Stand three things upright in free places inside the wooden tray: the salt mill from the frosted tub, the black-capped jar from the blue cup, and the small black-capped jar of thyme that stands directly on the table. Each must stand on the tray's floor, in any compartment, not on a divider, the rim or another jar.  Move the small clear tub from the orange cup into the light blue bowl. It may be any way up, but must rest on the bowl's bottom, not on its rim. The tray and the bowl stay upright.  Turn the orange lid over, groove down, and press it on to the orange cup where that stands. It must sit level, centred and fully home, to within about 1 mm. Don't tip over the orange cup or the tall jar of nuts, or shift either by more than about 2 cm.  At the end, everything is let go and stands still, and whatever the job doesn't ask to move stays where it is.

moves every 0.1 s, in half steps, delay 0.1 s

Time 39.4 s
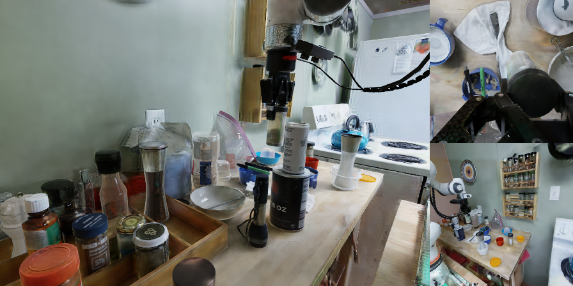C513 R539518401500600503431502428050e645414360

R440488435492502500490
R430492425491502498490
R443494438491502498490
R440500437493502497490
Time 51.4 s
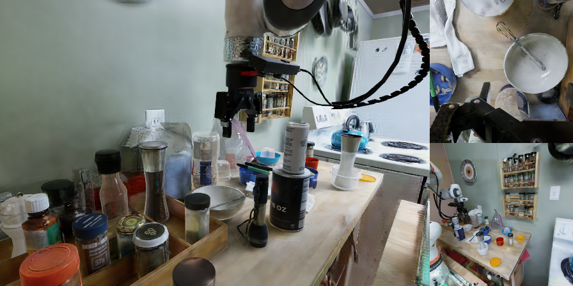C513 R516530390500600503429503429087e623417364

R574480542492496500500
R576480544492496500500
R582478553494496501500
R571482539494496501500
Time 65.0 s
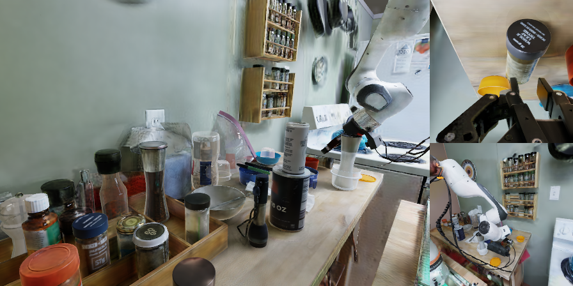C513 R619562488451574547430500428029e636422392

R500492498
hold
hold
R500504500
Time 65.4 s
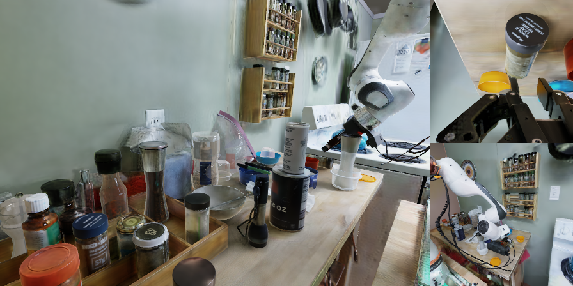C513 R619560488451573548430500428029e636421391

R498504500
R498504502
R500504502
R500504502
R500504502
R500504502
R500504502
R500504502
R500504502
R500504502
R500504502
R500502502
hold
R499500504
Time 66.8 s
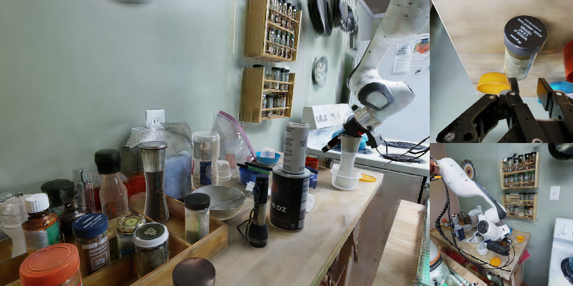C513 R619561487451573547431500428029e636421391

R499500504
R499504504500500500540
R497508507500500500540
R496520509500500500540
R492530510500498500535
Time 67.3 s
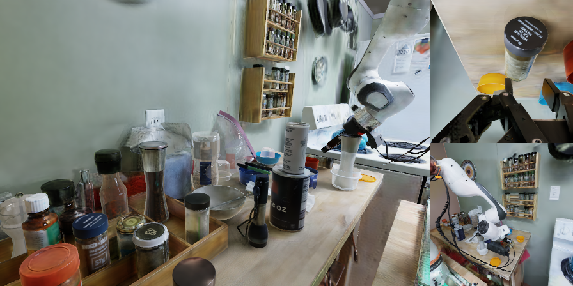C513 R619562488451573547430500428049e636422392

R487546515500498500526
R481558518500498500517
R480562520500498502509
R480564520
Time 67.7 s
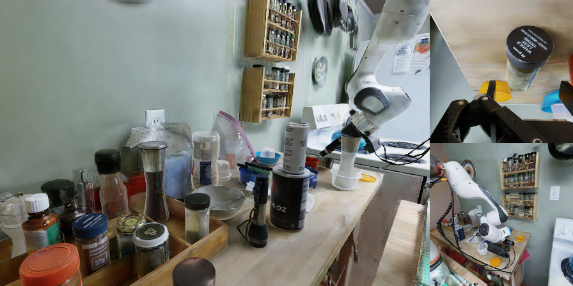C513 R618568489452574548430500429076e634425398

R483556518
R487546515
R490530510
R491518508
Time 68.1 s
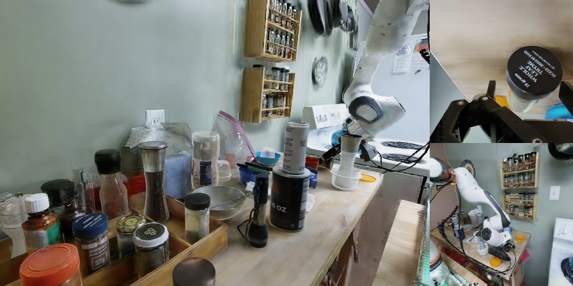C513 R617576490452574547430500429076e631429404

R491506508502498502460
R491500506503498504460
R491496506503498504460
R491496504503498504461
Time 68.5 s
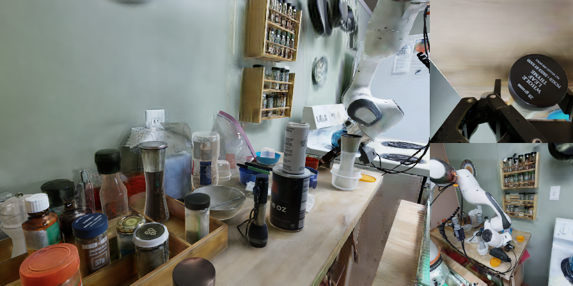C513 R617577490452574547430500428054e630430406

R491498504503498504470
R493498504501498504479
R493498504501498504479
R493498504500498502479
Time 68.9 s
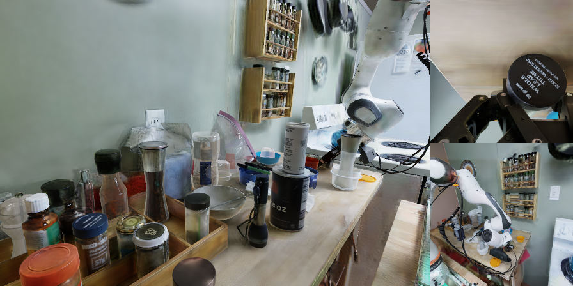C513 R616577491452574547430500428045e630430406

R496498503
hold
hold
hold
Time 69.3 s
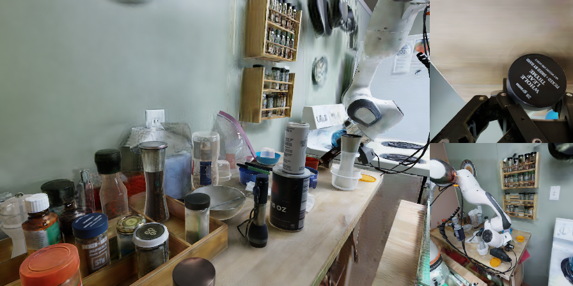C513 R616577491451573547431500428045e630430406

R502492500
R502486498
R505476495493500493490
R507464493487500488490
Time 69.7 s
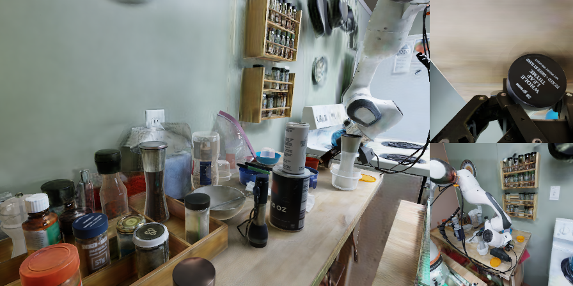C513 R615577491451573547431500427045e630430405

R510454490480502480490
R510444488476504474490
R509440486476504472490
R509440486476506472490
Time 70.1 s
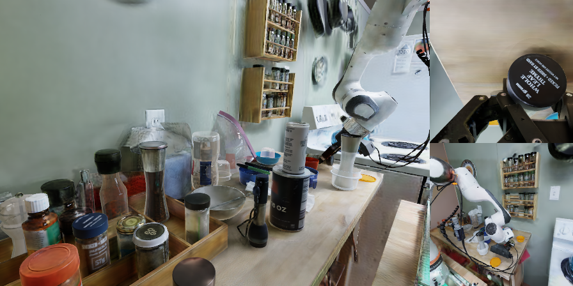C513 R617573490458583536433499426045e629428402

R512446481476506472490
R518452476476508470490
R522458469475508468490
R526462468475508468490
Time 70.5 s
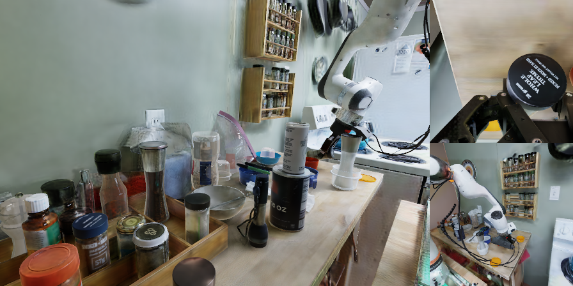C513 R618568490472593523433498425045e629425397

R526464468478508470490
R522464467476508472490
R518466466474508473490
R516466470474508473490
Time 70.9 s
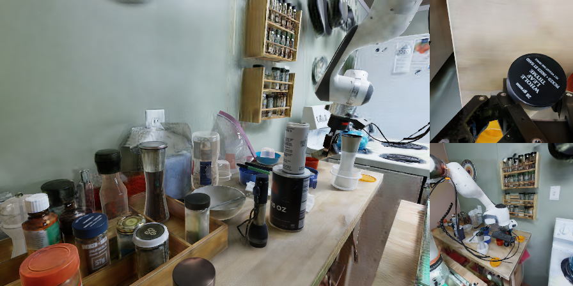C513 R622566486489599509433500426045e628424394

R514470479471506469490
R511476485471506467490
R513482491468506464490
R515492495467506460490
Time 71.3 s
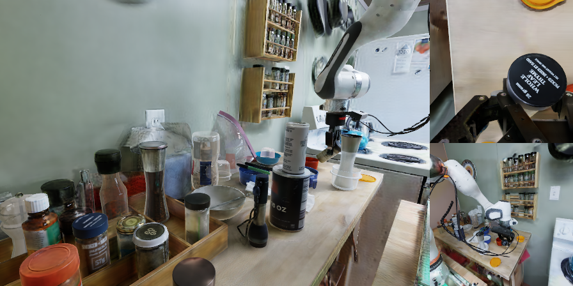C513 R624563480505600492432498426045e626424394

R516500501467504456490
R519504502466504454490
R517504505466502454490
R520504506466502452490
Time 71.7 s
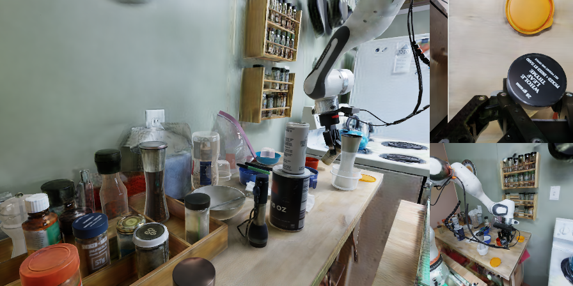C513 R626563477521595475432496427045e620429398

R520502508466502452490e414584558
R518502509468502451490
R513500514478500464490
R511504514483500467490
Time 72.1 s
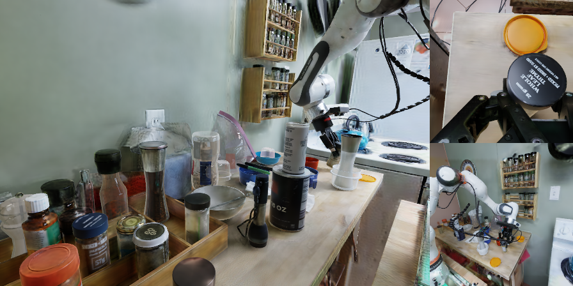C513 R629564475541580457431496427045e609439406

R512504510483500469490
R510498510489502476490
R506500511494502483490
R502502512498502488490
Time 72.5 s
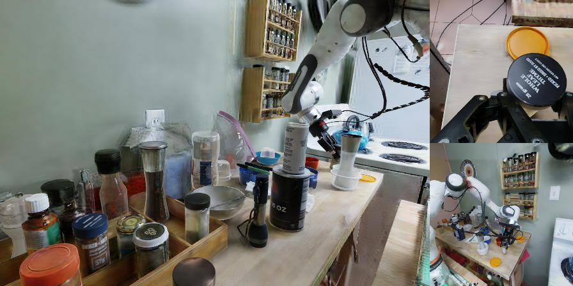C513 R630566475549572451431498427045e603447411

R502498510500502492490
R502494510501502494490
R502494508
R502494508
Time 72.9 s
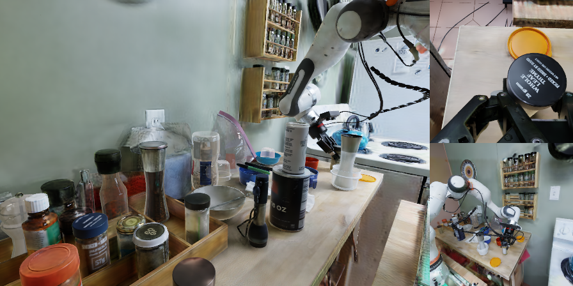C513 R630566475551570450431498427045e602449412

R502494508
R502494508
R501494506
R501496504
hold
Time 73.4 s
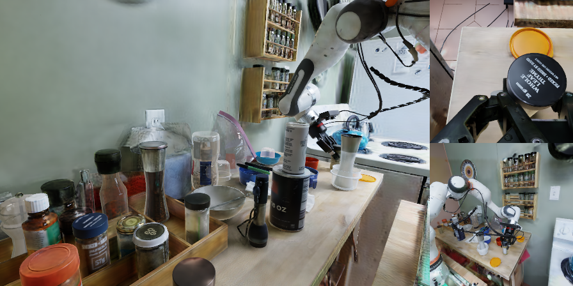C513 R631566476552570451431500428045e602449412

hold
hold
R498502498
hold
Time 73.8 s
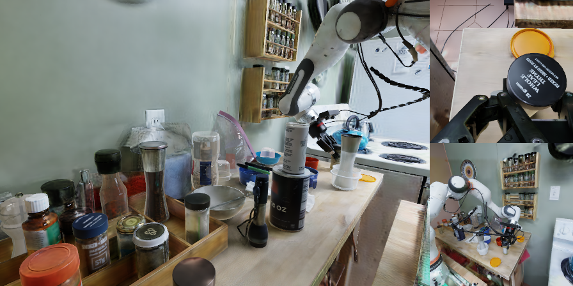C513 R631566476552570450431500428045e602450412

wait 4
R500504500
R500508498
R500510498
R500512500
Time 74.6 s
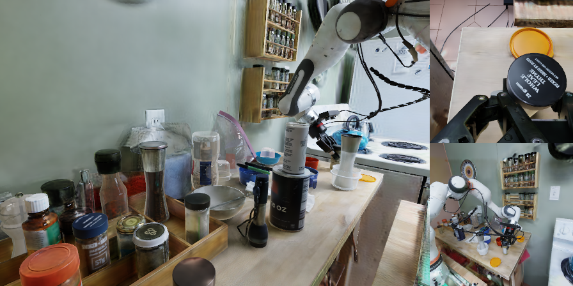C513 R631566476552570450431500428045e602450412

R500512500
R500510502
R500508502502500502525
R498508502502500502525
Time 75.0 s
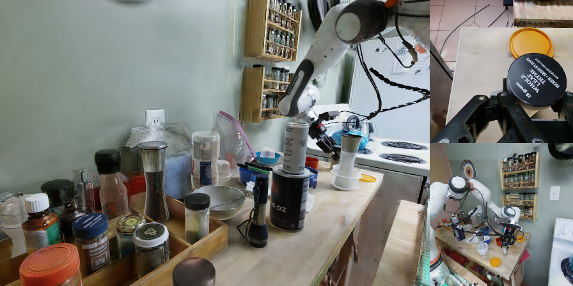C513 R631566476552569450431500428045e602450412

R498508502502500502524
R498508502502500502516
R498508502502500502507
R498508502
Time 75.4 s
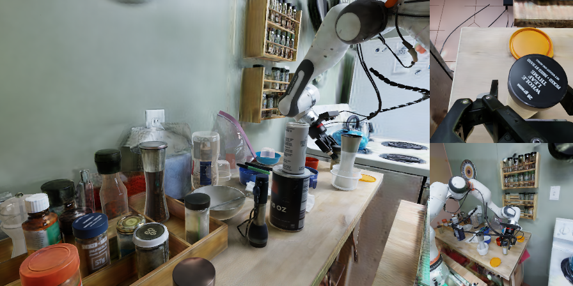C513 R631566476552569450431500428070e602450412

R498508502
R500508500
R500506500
R500504498
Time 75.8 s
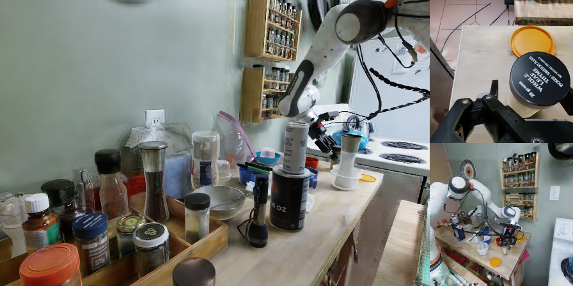C513 R631567477552570451431500428070e602450413

R499502496
R499500496
R497500496503500505518
R497498496508500511518
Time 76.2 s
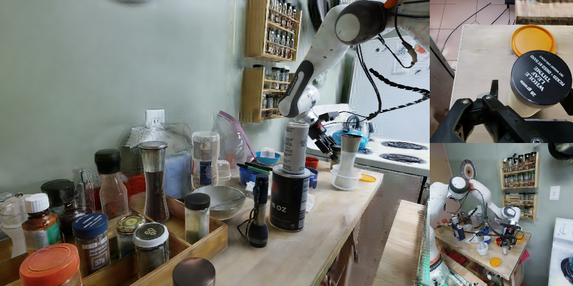C513 R631568477552570451431501427072e602450412

R497494496518500521515
R498486492526502529506
R498476488532502536500
R496468480533502540500
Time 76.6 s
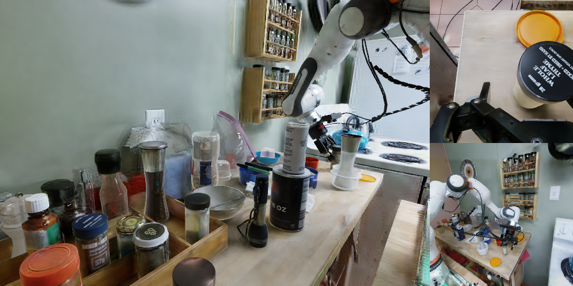C513 R631570480544580460431503428087e606444409

R493466475533500544500
R491468473533498544500
R490472471533496544500
R490474471535494544500
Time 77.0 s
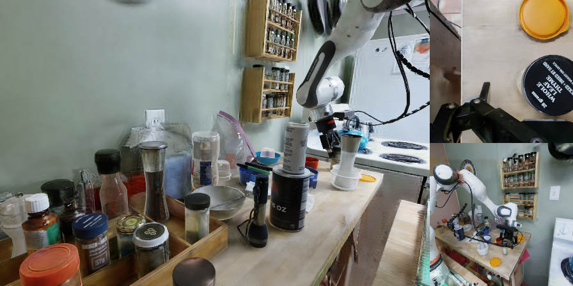C513 R630567481527593477429503430087e615433402

R491476473535494544500
R491476475533494544500
R493476477526494538500
R496478480520492531500
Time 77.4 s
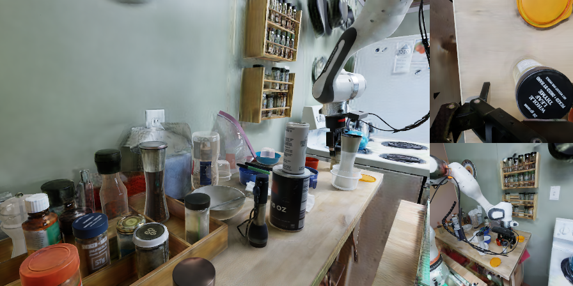C513 R630566480508599494428502431087e625425394

R497482484514492520500
R493486487508492511500
R492490489504492507500
R493492493501492504500
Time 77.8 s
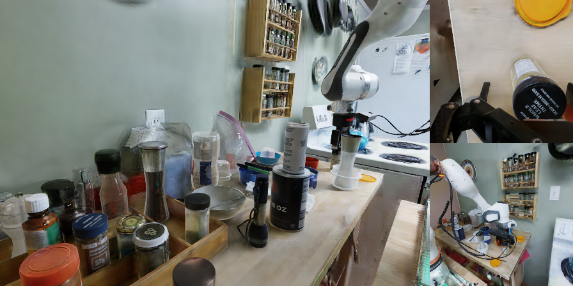C513 R630564478502600500428501431087e629422390

R495492495501492504500
R497494496501492504500
R497494496501494504500
R499494496
